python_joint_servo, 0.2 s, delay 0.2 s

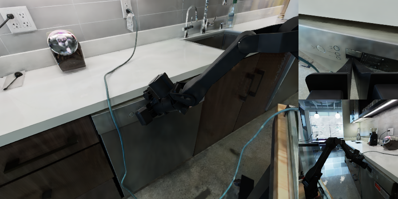R joints 13 132 76 16 19 14, 560 69 -97, 78 -15 -61, -18 -98 1, 0. Camera 247 447 297, 52 -64 -57, -81 -58 -8
arm.servo_j([0.221, 2.301, 1.334, 0.274, 0.329, 0.242])
arm.gripper.move(0.000)

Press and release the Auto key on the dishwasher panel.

arm.servo_j([0.237, 2.266, 1.276, 0.298, 0.343, 0.253])
